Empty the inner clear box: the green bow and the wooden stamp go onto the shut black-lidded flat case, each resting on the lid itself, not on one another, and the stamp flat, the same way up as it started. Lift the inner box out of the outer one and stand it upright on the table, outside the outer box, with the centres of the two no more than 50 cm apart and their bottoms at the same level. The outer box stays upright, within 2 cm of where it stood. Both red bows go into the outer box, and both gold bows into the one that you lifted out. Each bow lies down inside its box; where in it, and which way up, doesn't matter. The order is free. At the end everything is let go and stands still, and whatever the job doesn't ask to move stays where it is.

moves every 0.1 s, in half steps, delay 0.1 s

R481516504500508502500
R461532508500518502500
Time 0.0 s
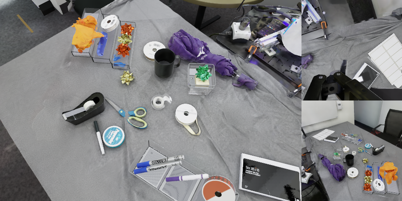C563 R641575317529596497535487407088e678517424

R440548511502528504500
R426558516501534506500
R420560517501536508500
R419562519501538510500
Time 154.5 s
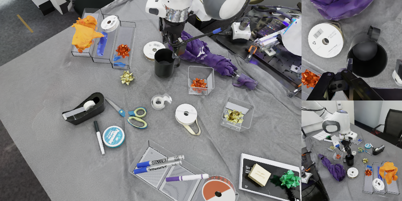C563 R515661386498600503544504410072e612529405

R405518538492510497500
R403518537492510497500
R403520537492508497500
R401520537494508497500
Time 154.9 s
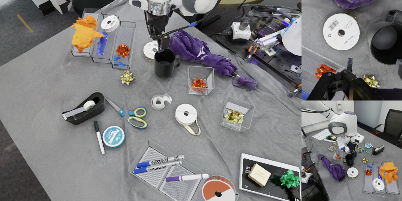C563 R503661394499600503538503407072e604535406

R401520535494508497500
R401524535492508499500
R399526535492508499500
R401536537492510499505
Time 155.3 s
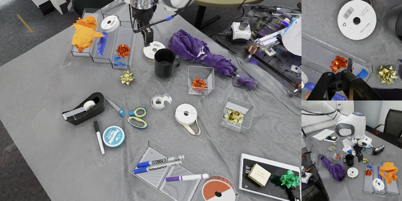C563 R490661400499600503532503405072e597542407

R401544537492510499505
R408560534492512499506
R412572528492514499500
R436564517494510499500
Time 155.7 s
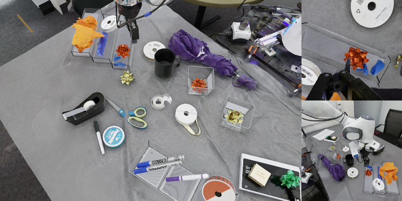C563 R479665407500600503527503404078e590552409

R449568508494510499500
R459568503494510501500
R466564502494510501500
R472554503494508501500
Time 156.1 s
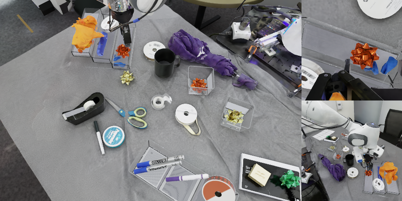C563 R474673408501600503522503403078e585561409

R474548501494506501500
R476542501494506501500
R478540500494506501500
R482538500494506501500
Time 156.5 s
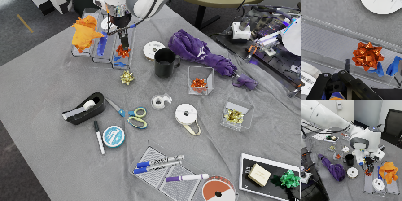C563 R472678409501600503520503402078e583566409

R484536500494504501500
R486536500494504501500
R484536500492504501500
R486532500492504501500
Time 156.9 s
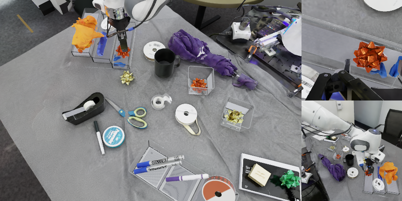C563 R471681409501600503519503402078e582569409

R488526501494504501500
R490522501494502501500
R490518499494502501500
R492516499494502501500
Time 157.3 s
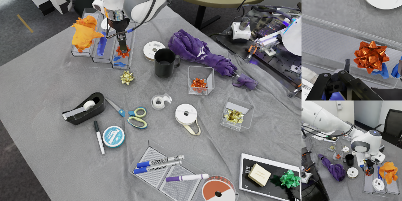C563 R470682410500600503518503402078e581571409

R492516499494502501500
R494516499
R494512501
R496506502
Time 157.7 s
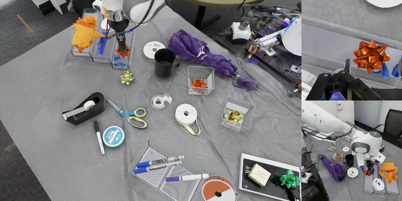C563 R470684409501600501516501401078e581572410

R496502500
R496498498
R498498498
hold
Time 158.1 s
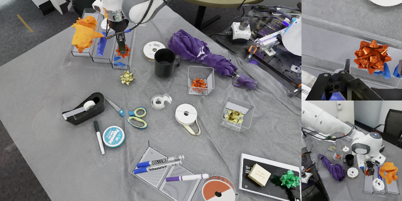C563 R469684410500600501517501401078e580573410

hold
hold
R498510498
R496522498
R496522498
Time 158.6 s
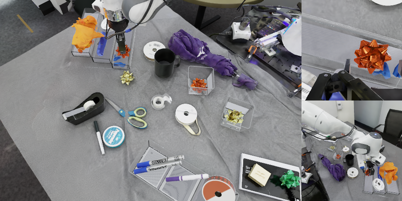C563 R469685410500600501517501401078e580574410

R494526497
R492526497
R492524497
R492518497
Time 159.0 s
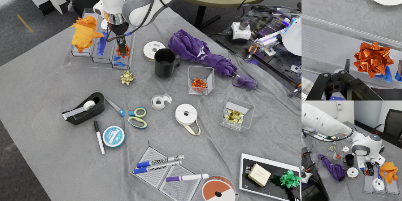C563 R470689410500600501517500401078e580576410

R494516497
R496516498
R498518498
R498520498
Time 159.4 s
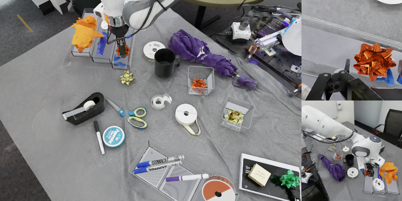C563 R469691409500600501517501401078e579578410

R498514498500500500460
R498508498500500500460
R496504498500500500460
R496500498500500502460
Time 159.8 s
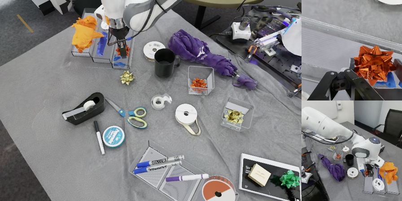C563 R470693409500600501517500401056e579578410

R496500498500500500460
R498502498500500500460
R498502498500500500463
R500502498500502500462
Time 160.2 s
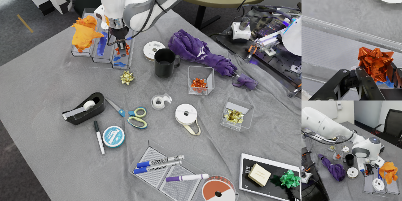C563 R469693409500600500517500401038e579579410

R500500500500502500462
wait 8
R508484501
R514468500
R516444500
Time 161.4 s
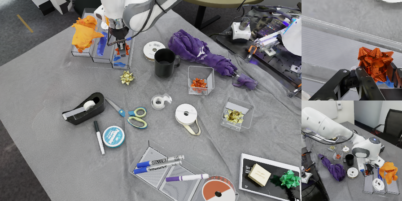C563 R469692409500600500517500401038e579578410

R518424500
R524406501
R530396499
R539392496501496494490
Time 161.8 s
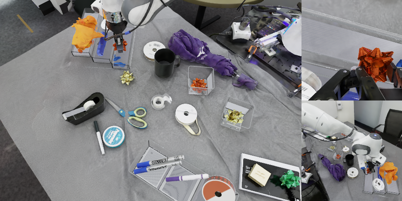C563 R467682409497600500516501401038e580573410

R545392493501492492490
R556398486501486492490
R563404481501482492490
R582420471501478492490
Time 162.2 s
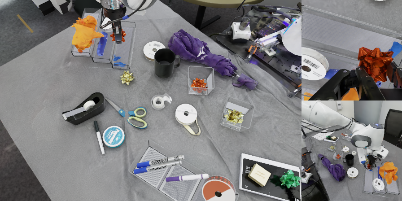C563 R468668408497600500519500402038e584564409

R599436465501478492490
R615456461503478492490
R623468460503480494490
R625478460504480496490
